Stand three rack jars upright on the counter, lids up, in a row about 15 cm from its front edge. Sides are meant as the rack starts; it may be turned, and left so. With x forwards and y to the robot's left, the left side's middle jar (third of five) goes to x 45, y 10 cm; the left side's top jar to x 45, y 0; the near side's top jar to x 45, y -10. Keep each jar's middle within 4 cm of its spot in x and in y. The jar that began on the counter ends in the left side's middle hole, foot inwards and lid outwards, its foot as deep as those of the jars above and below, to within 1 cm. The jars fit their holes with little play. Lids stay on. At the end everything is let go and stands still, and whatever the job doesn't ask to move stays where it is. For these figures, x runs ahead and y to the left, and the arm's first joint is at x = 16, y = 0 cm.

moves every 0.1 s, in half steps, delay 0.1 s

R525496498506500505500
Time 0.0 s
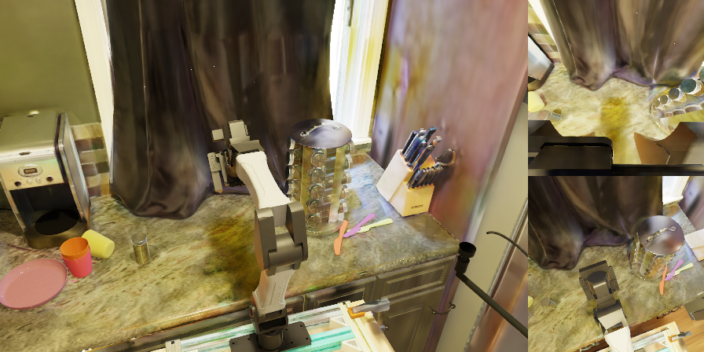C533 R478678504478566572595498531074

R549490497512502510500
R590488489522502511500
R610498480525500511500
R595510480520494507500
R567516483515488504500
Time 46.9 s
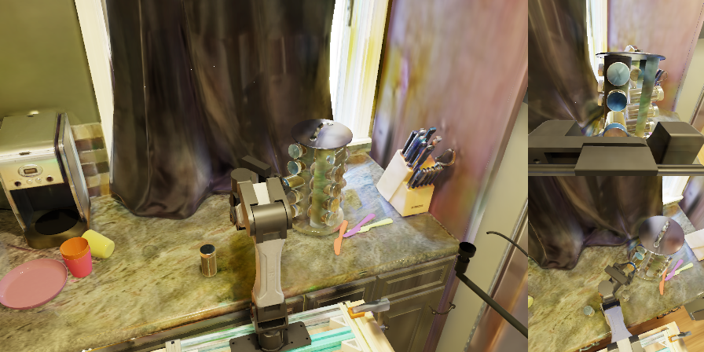C533 R516692529568497573573499432041

hold
hold
R507502511
R515506520
R521508525
R522508526
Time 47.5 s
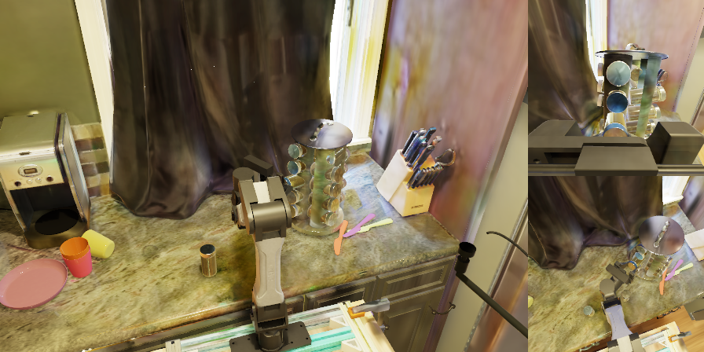C533 R518693531568498573573499432041

R521508528
R521508528
R521506528
R519506527
R512504517
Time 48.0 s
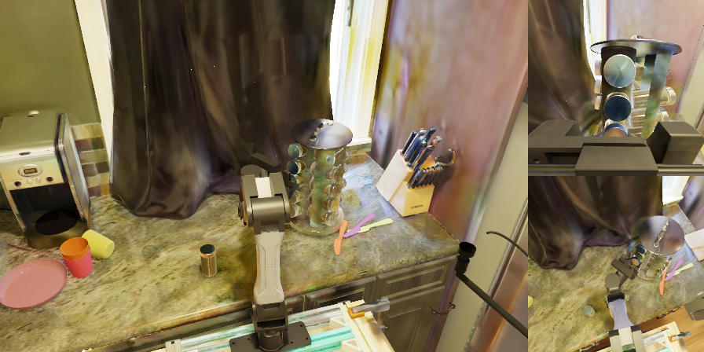C533 R523695537568498573573499432041

R504502508
hold
hold
hold
R499500502500498500524
R499500502500498500524
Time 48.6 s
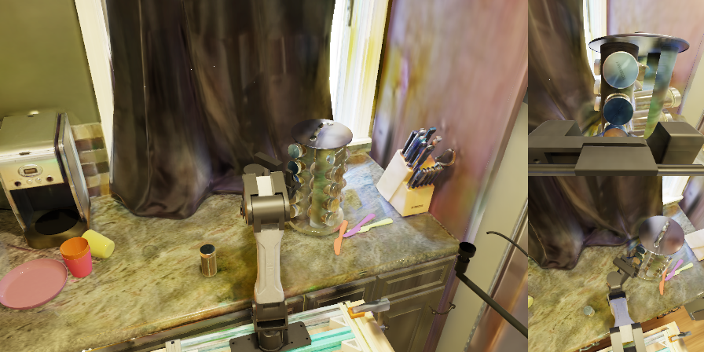C533 R524695538568498573573499432041

R499500502500498500522
hold
hold
hold
hold
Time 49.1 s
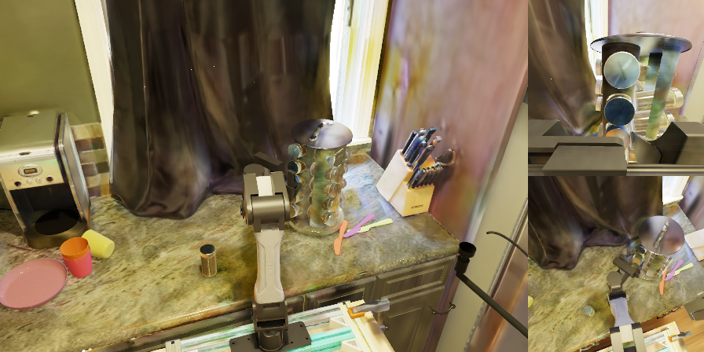C533 R524695538567498574574499433062

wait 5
R487498481497502503505
R470496464495502503505
R455476444495500506509
R445454428496500507506
R462422437499502507500
R481396451502506504500
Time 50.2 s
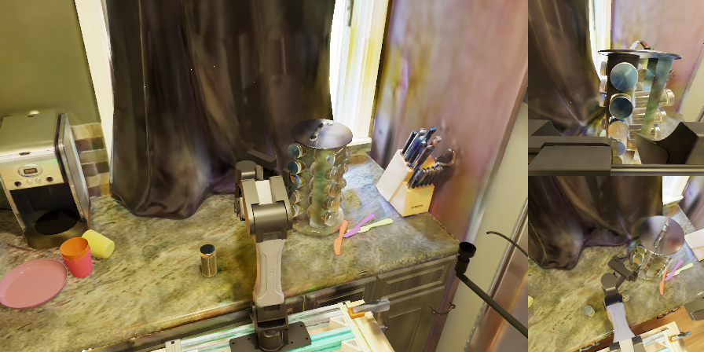C533 R517691532565504576576497435074

R496374471505506504500
R495354481510504506500
R496374483512502505500
R494400485510500503500
R495448488
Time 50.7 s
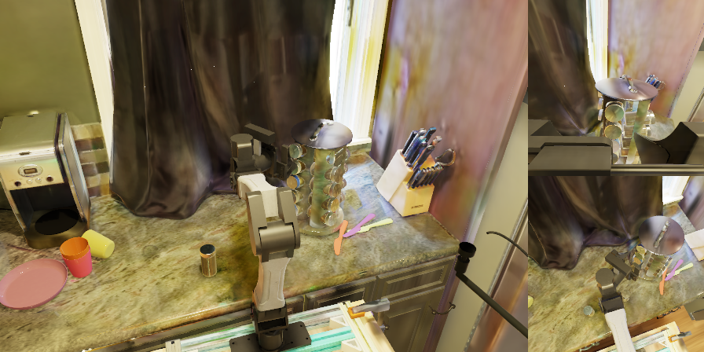C533 R517668528567505574574498433074

R493476489
R492488491
R492490491
R492488491
R492488491
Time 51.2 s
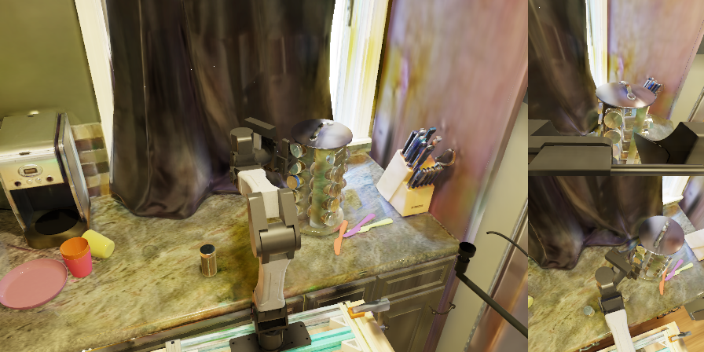C533 R516665527567505574574498433074

R496488492
R499488494
R501492496
hold
hold
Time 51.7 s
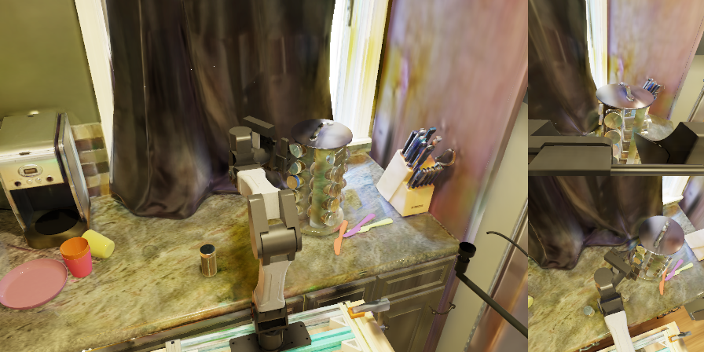C533 R516663526567504574574499433074

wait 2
R510508516
R521514534
R531518547500500500495
R538526558497500500495
R536530556496496499495
R532526555496494499500
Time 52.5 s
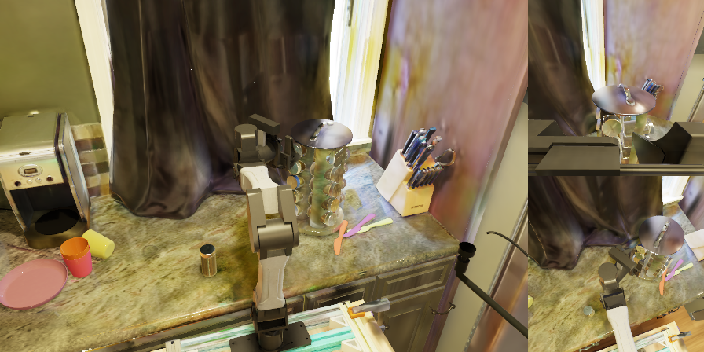C533 R520664531569504572572500431067

R519518539497494500500
R510516529497494500500
R503514521
R503516518
R504516517
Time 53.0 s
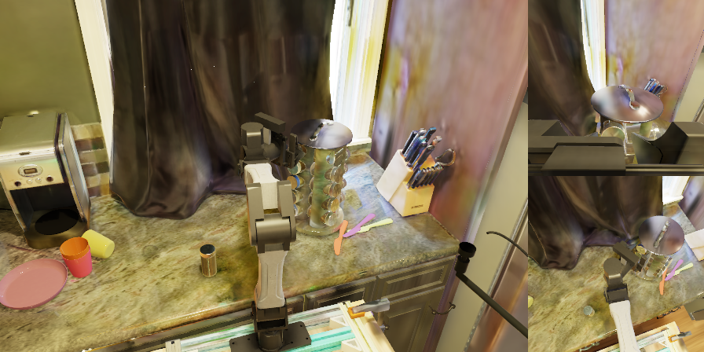C533 R523665535568504573573500432063

R504518517
R504514514
R502508507
R502502504
hold
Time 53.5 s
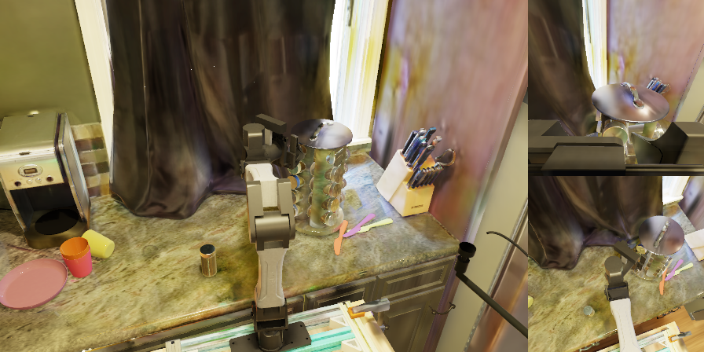C533 R524667537567505574574499433063

hold
R500502500498500499460
R500500500500500500460
R500500500500500500460
R500500500500500500460
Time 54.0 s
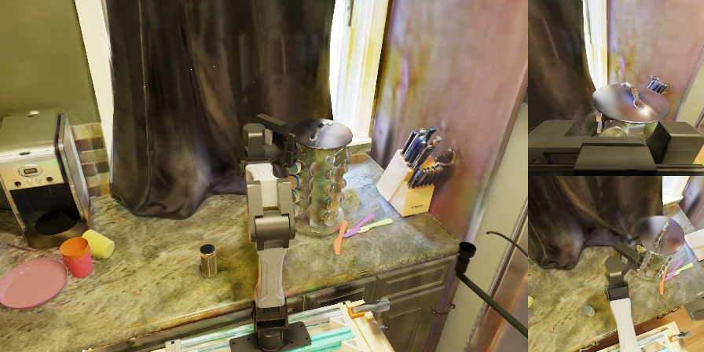C533 R524667537567505574574499433041

R501500498500500500460
R501500498500500500460
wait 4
R486496483
R470492464
R455488447
R447486430
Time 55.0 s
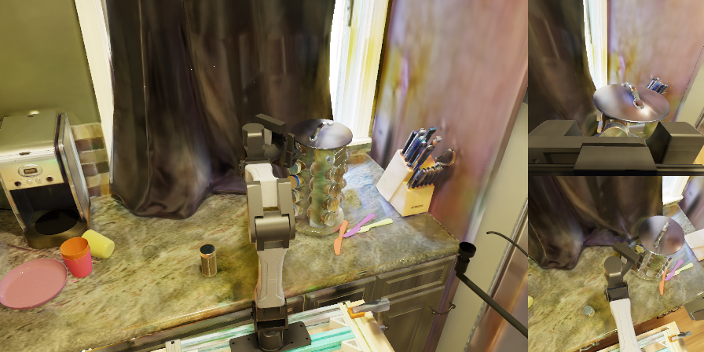C533 R522666536567505574575499433041

R443486424
R445486423
R448486422
R450486422503506500490
R453490416502502501490
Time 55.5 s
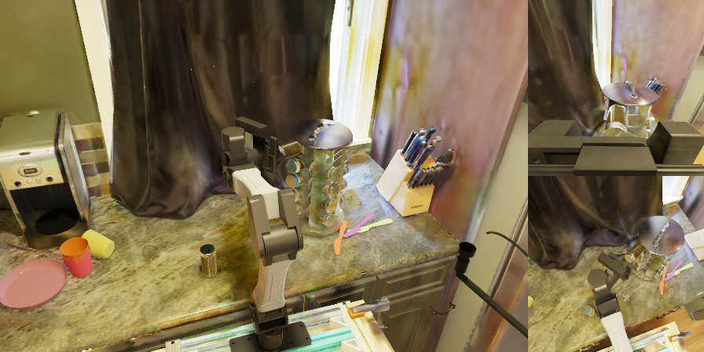C533 R509663525564505576577498436041

R454496412497498503490
R468504426495494506490
R480506446497494510490
R486510460497494510490
R482508469498492512490
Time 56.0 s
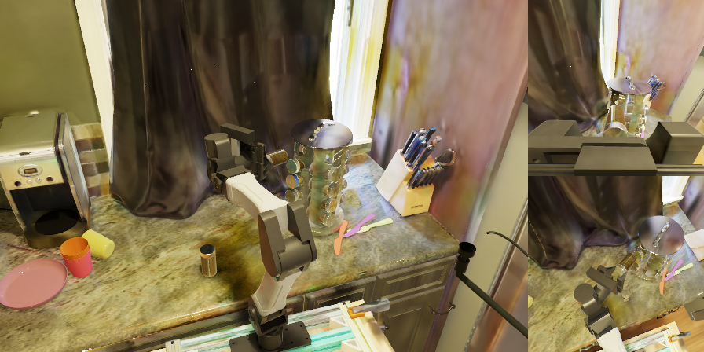C533 R501663512560510580580494441041

R477502471498488514490
R476496472500486516490
R475496477496484520490
R475498479494484523490
R474502481491486526490
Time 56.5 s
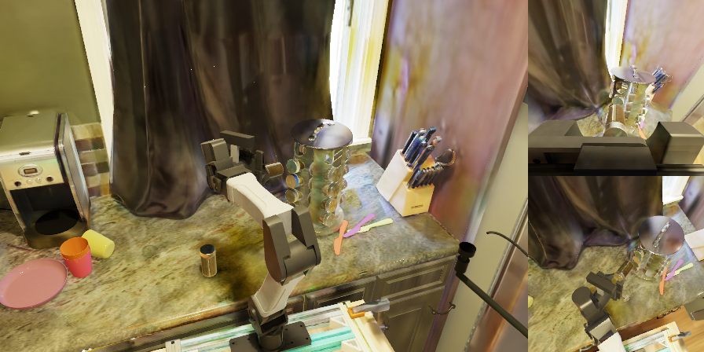C533 R498669507554522581584491447041

R474506484490486528490
R471518481480484533490
R468534479468480536490
R465546479459478536490
R459554481455476535490
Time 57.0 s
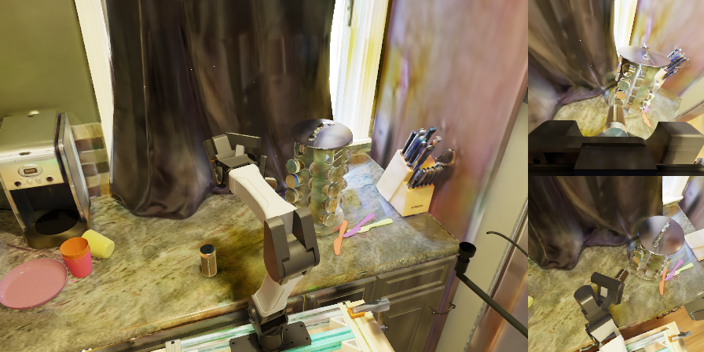C533 R495675502541546579590493457041

R455558478451474534490
R455558476449474533490
R455558473449474530490
R456556471446472528490
R460556469444470524490
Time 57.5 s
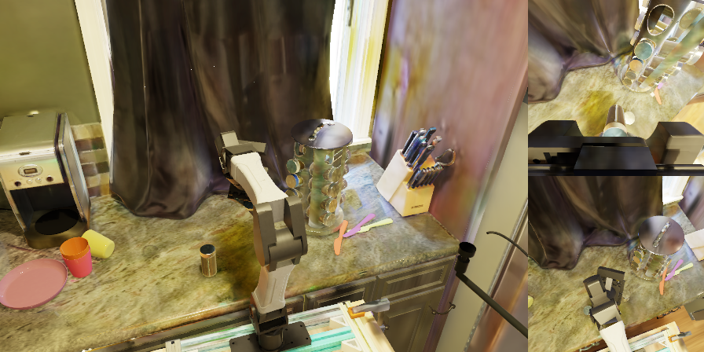C533 R490689497522578559595496470041

R462556471444470521490
R462562468446468518490
R464568468445468516490
R470580470453472513490
R478590476463476510490
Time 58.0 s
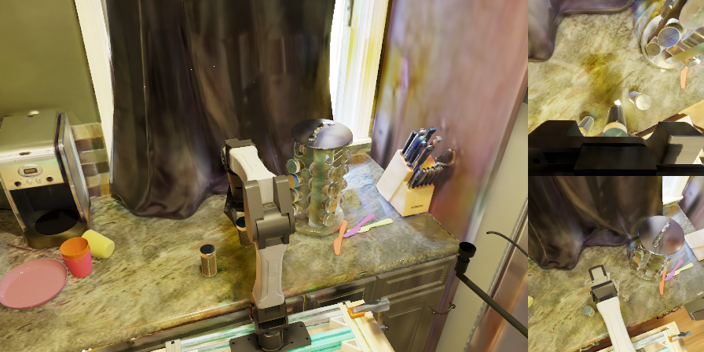C533 R485704491506597524599497486041

R485580480476484506490
R495574475483488502490
R501556477489492501490
R503544481493494499490
R503532481493496499490
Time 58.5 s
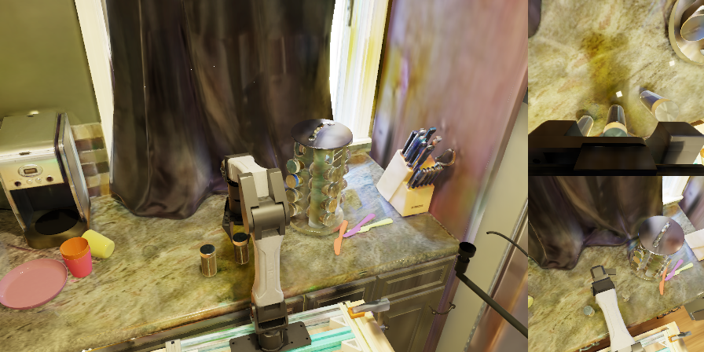C533 R482716491501599515600500493041

R505522481491496498490
R505516481491496498490
R504514483494496498490
R504514483494496498490
R504514483494496498490
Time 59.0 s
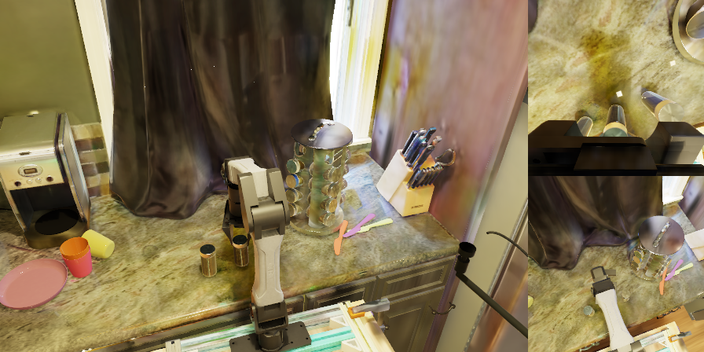C533 R482718490501599514600500493041

R503510487
R501504493
R501502496
R501502496
R501502496
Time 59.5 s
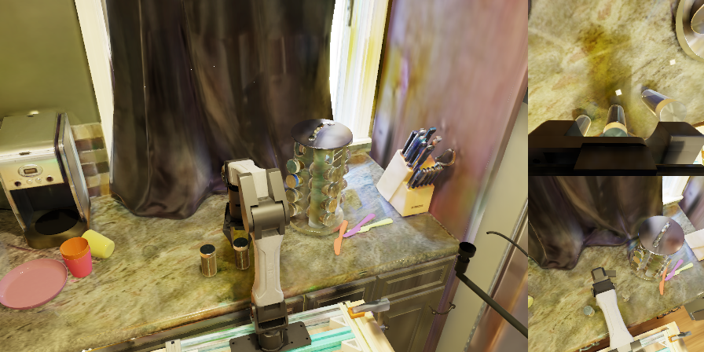C533 R483719489501599513600500495041

R501502496
R501502496
R501502496
R501502496
R501502496
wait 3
R501502498498500499523
R501502498498500499523
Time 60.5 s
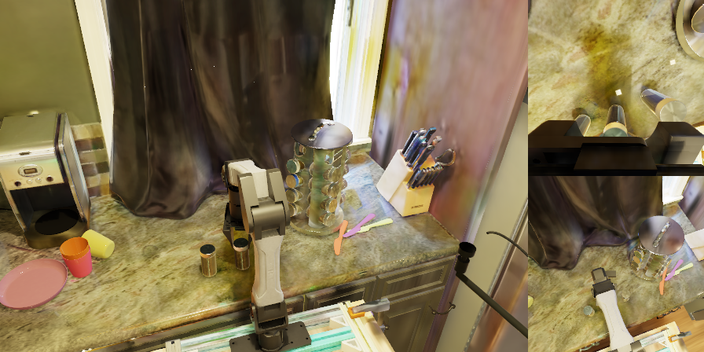C533 R483720488501599513600500495041

R500502500498500499522
R498496506
R498494509
R498494509
R498494509
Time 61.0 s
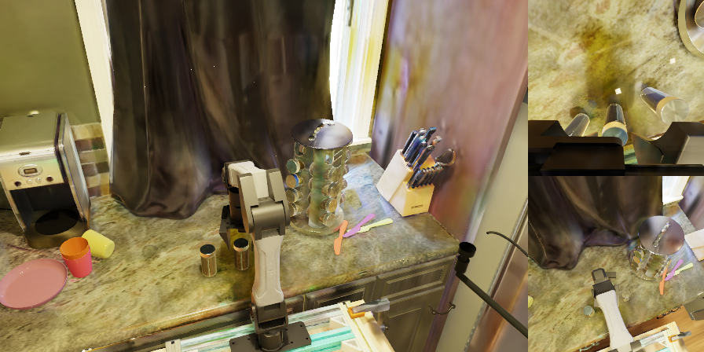C533 R483721487502599511600499495064

R496494507
R496492507
R498492509
R499494507
hold
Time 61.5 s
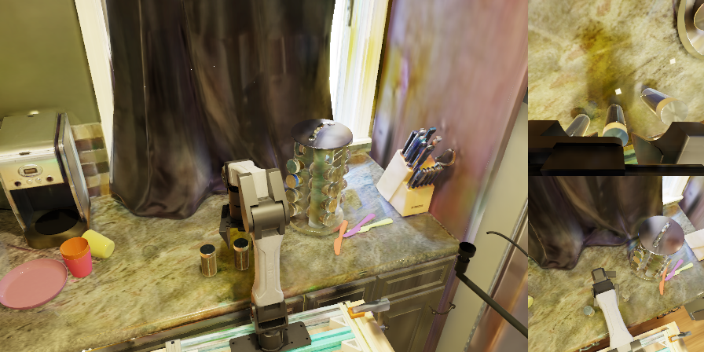C533 R483720488501599512600499495064

hold
R500482497510502501500
R500464497520502501500
R502428491535502498510
R503400484547502497510
R503390469534502497505
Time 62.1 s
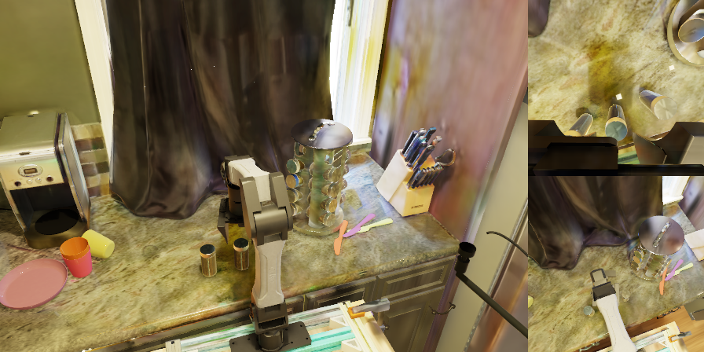C533 R482713489500597523600501496072

R509394458515504497500
R503412474507506498500
R497426487508506499500
R498454493508504499500
R501476498507504501500
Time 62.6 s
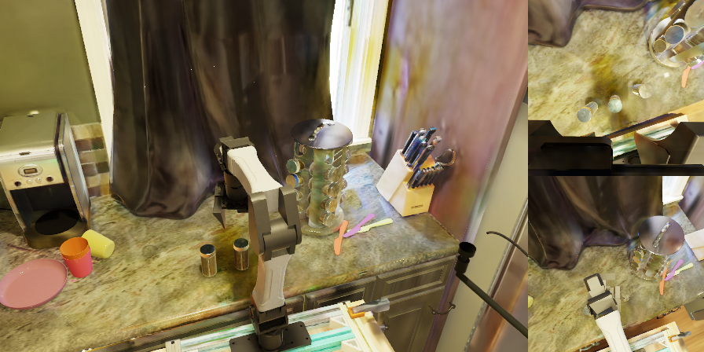C533 R482694482502596529600499496074

R503490500506504499500
R504492498506504499500
R504492498506504499500
R504492498506504499500
R503492497504502501500
R501494498
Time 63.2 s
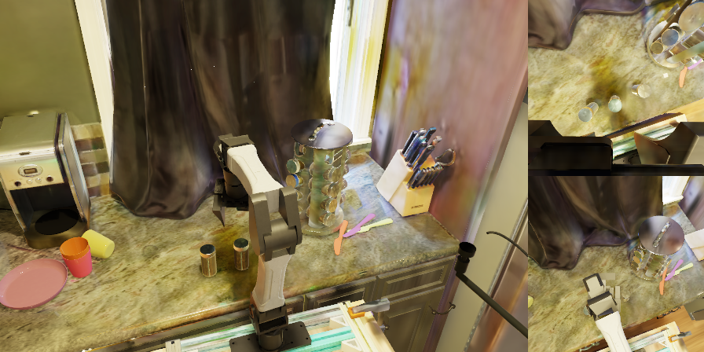C533 R482693482502595531600499495074

hold
hold
hold
hold
hold
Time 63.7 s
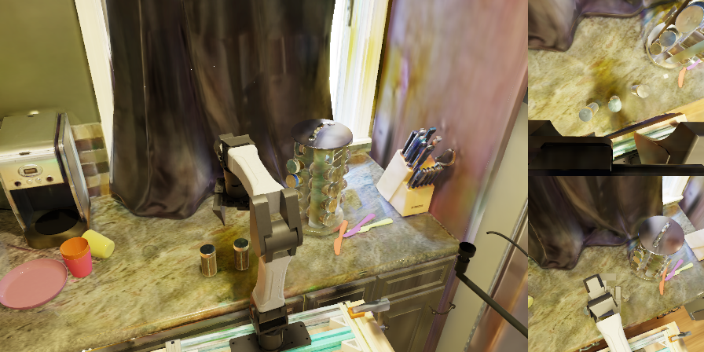C533 R483692482502595532600500495074

hold
hold
hold
hold
hold
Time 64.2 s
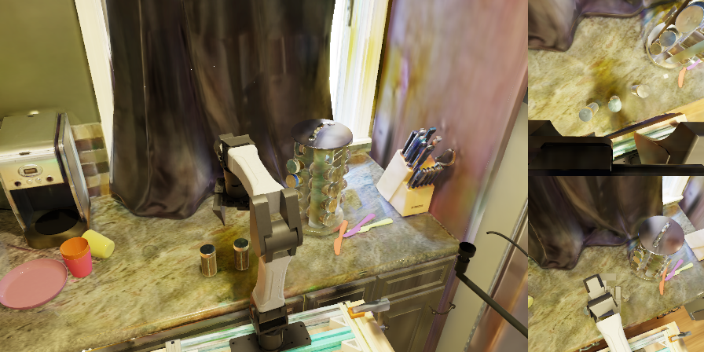C533 R483692482502595532600500495074

hold
hold
hold
hold
hold
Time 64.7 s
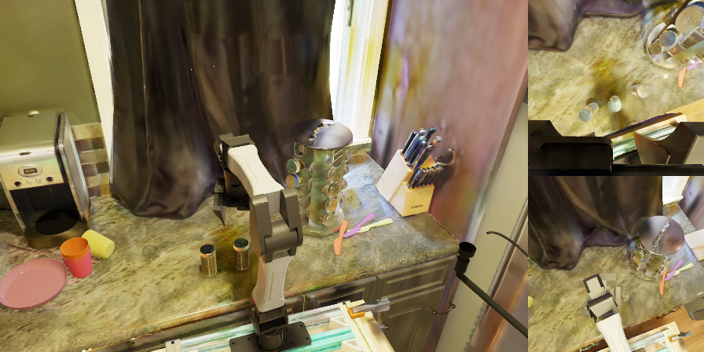C533 R483692482502595532600500495074

done
